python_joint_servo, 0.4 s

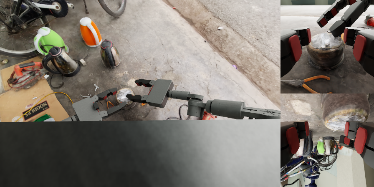R joints 126 -80 -7 50 23 9 26, 560 43 109, 37 74 -56, -89 46 2, 106. L joints -82 -75 132 -37 16 -57 -12, 494 137 125, 54 -81 -24, -84 -54 -5, 106. Torso joints 62. Base. Camera 139 1 979, 41 -1 -91, -1 -100 0
right.servo_j([2.208, -1.392, -0.114, 0.871, 0.397, 0.151, 0.452])
right.gripper.move(0.106)
left.servo_j([-1.435, -1.303, 2.303, -0.646, 0.277, -0.995, -0.202])
left.gripper.move(0.106)
torso.move(0.062)
base.move(0.000, 0.000, 0.000)

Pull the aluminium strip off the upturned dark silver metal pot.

right.servo_j([2.214, -1.390, -0.112, 0.896, 0.385, 0.109, 0.445])
left.servo_j([-1.440, -1.321, 2.305, -0.607, 0.271, -1.010, -0.187])
left.gripper.move(0.067)
